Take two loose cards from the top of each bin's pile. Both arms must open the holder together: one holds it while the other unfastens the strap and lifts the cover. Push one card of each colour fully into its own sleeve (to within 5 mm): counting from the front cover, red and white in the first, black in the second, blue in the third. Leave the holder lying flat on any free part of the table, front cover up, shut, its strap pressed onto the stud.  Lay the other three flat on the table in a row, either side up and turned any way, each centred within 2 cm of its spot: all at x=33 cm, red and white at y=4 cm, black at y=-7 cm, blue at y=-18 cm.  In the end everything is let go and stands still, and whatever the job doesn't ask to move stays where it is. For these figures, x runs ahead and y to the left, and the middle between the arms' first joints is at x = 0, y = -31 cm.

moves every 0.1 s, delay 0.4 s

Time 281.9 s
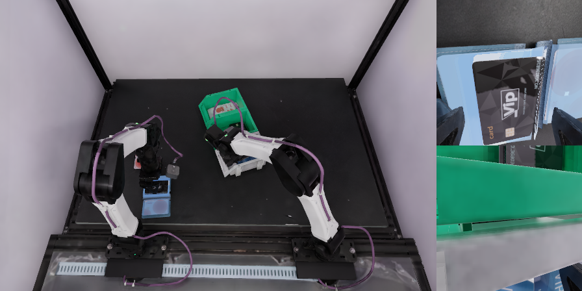C559 R515736384530585543587457525072 L435736349504596472506472404069

R496500497497500503500
R496500497497500503500
R496500497497500503500
R496500497497500502500
R496500497497500502500
R496500497497500503500 L502498500
R496500497497500503500 L503498499
R496500497497500502500 L503498499
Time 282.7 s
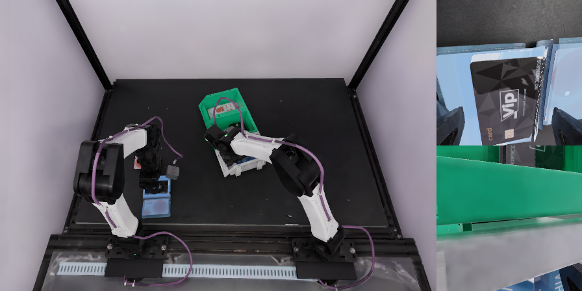C559 R515736384530585543587457525072 L435737349502596473506473404069

R496496497497500502500 L502498499
R496492497497500503500 L502498499
R497491496494500507500 L502498499
R498490496491500512500 L503498499
R500489495487500517500 L503498498
R499488493485499521500 L502497496
R501486493485498522500 L501498494
R500484494486497522500 L501498492
R498484495489497519500 L501500489
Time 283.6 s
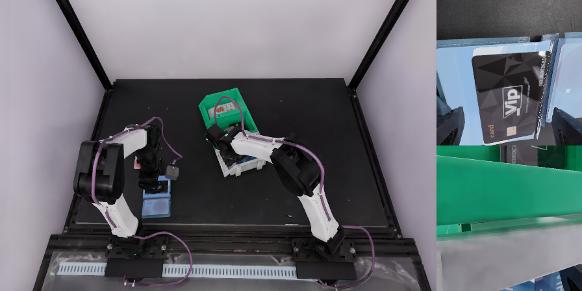C559 R515736384527588540588461526073 L434737349501596473507473404069

R497487497491497517500 L501501487
R495490498495497512500 L501502486
R495494498497497509500 L501502487
R494496498498497507500 L501502487
R494497499498498507500 L502502488
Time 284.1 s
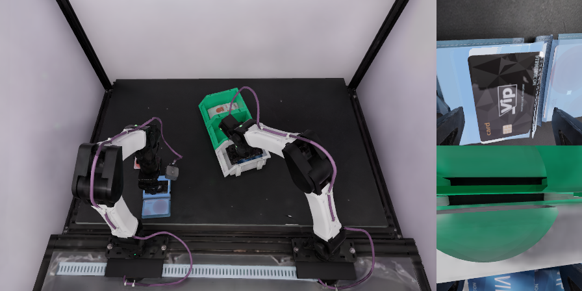C559 R518737381510597523594483529073 L434736348502597474507474404069

R494497499498498506500 L502502491
R494497499498498506500 L502502494
R494497499498498506500 L501503496
R494497499498498506500 L501503496
R494497499498498506500 L501503496
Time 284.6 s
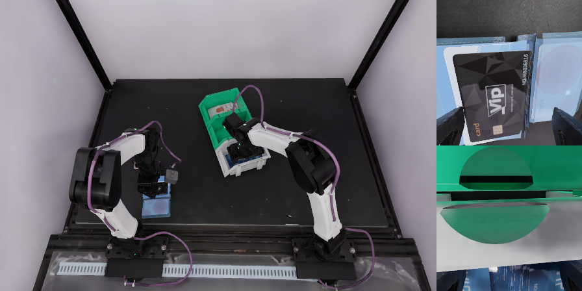C559 R518736381506597522595488530073 L434736344502596474507474404069

R494497499498498506500 L501503496
R494497499498498506500 L501503497
R495497499498498506500 L500502498
R495497499498498506500 L500502498
R494497499498498506500 L500502499
R494497499498498506500 L500502499
R494497498497498506500 L500502499
